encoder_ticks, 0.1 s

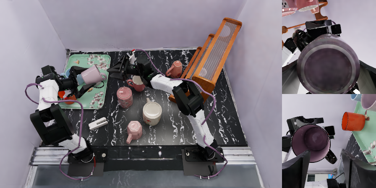R joints 40 130 96 31 -36 80, 397 186 206, 25 97 -7, 14 -10 -99, 58. L joints 25 88 69 -53 58 -95, 347 293 225, 52 -70 -50, 86 46 25, 85. Camera -179 20 953, 50 1 -86, 0 -100 -1
2503,3527,3135,2398,1642,2956,58,2338,3053,2835,1449,2707,973,85

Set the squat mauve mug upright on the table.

2501,3523,3137,2399,1643,2954,58,2339,3053,2845,1440,2713,978,44
